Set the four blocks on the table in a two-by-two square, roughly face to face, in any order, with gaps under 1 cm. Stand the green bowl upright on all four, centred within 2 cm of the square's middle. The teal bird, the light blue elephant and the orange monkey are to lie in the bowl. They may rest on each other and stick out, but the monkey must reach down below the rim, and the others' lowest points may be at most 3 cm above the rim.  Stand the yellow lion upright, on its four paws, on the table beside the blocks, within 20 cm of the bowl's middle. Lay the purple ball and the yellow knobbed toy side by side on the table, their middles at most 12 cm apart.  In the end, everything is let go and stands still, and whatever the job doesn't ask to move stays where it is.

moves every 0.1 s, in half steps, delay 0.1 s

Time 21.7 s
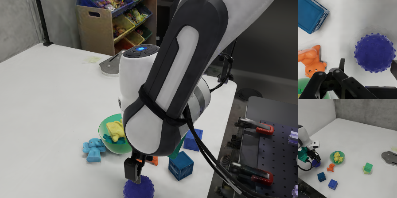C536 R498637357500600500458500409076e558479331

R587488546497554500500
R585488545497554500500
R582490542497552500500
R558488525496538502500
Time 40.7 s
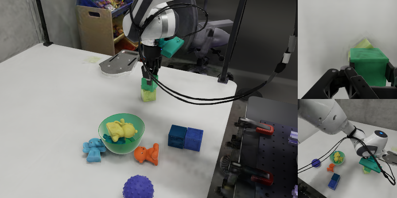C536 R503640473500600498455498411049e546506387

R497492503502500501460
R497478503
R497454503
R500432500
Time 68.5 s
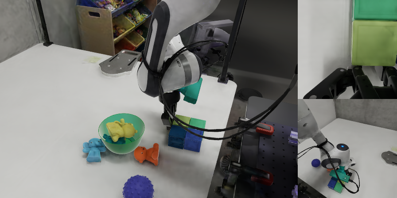C536 R521657422508600497470500405030e545496372

R504484493501498508500
R504486493501498508500
R504486495502496507500
R504488495
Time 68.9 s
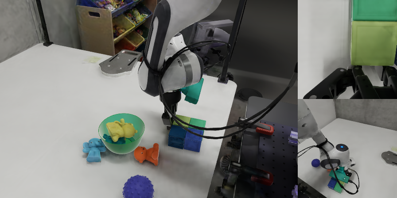C536 R521656422506600497470499405030e547494372

R503492497
hold
hold
R499504502
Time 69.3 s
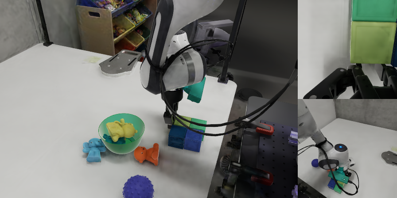C536 R521654421504600498471499404030e548492372

R499506502
R499506502
R500506503
R500506503
R500506503
R500506503
R500506503
R493492505
R489480507
R478458508499498502500
R468436507497494503500
R454428493492480509540
R443426478487468515540
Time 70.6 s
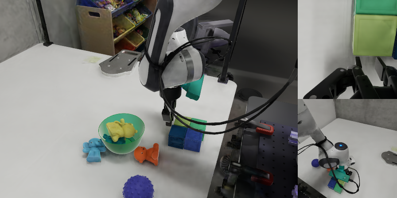C536 R517650423502600499474500404032e550490372

R439432467486458520540
R438440459486454523537
R441446456485454524528
R441448456487454525519
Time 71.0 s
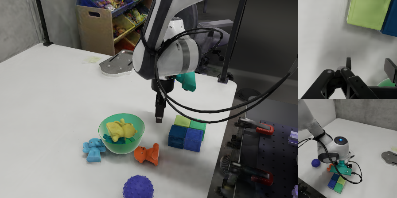C536 R507643419492600495495494400067e554485373

R441450456490454528511
R437450457491454529500
R435450459494454529500
R434450463497454531500
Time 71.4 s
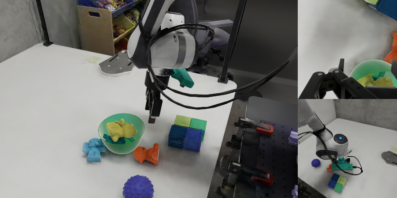C536 R499638413482598488517491402078e559483377

R431452464499454533500
R432454466502456533500
R450464479502468523500
R454470480503472521500
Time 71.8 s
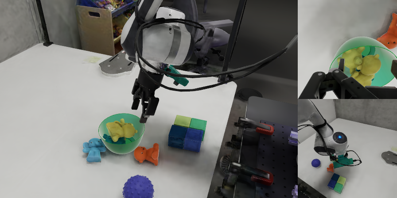C536 R489632407469593482541496409078e563481381

R456474481503474521500
R457474480503474521500
R465480486503480515500
R469490490503484513500
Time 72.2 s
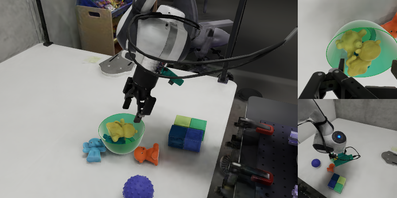C536 R484629404463591479552501415078e565481383

R471498491502488510500
R471504491501490508500
R472510493501490508500
R472512493501492508500
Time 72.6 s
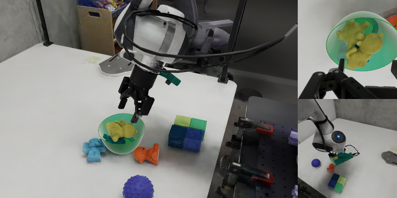C536 R482629403461590478556504417078e565481384

R473514495501492508500
R473512495499492507500
R477508499501494506500
R482504500
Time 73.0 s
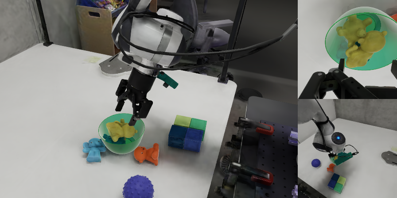C536 R479630401459588477559506420078e565483385

R484502500
R486500501
R486500501
R487500503
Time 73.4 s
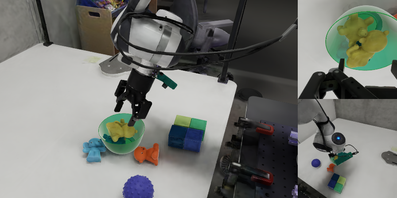C536 R479631401459588477559507420078e564484386

R489502501
R493502499
R497502500
hold
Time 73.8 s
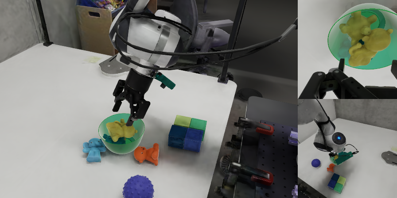C536 R477631402458588477560507420078e564484387

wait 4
R492518494
R483536489497500500500
R477550486
R475558489
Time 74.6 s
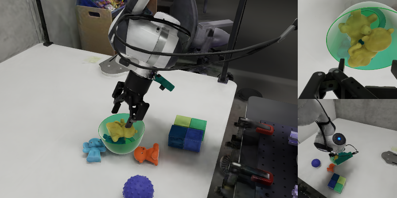C536 R476633401458588476560507420078e563486388

R477556494
R478548495
R481536497
R484526500
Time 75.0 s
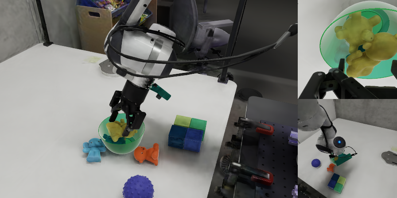C536 R474640399458587475560506420078e559492391

R489516501
R492508501
R494504501501500498469
R496502502503500497469
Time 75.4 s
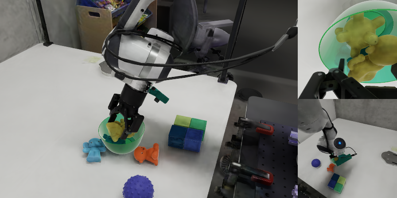C536 R473642399458587475560506420075e558494392

R497502500503500497472
R500504500503500497482
R500504500503500497490
R503504500501502498492
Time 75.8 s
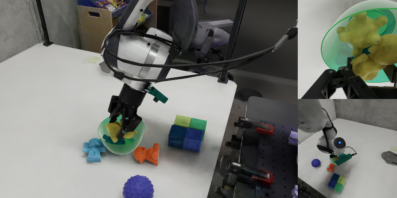C536 R472642399458587475560506420055e558495391

R504504501500502497493
R504502501500502497493
R504502501
R504502501
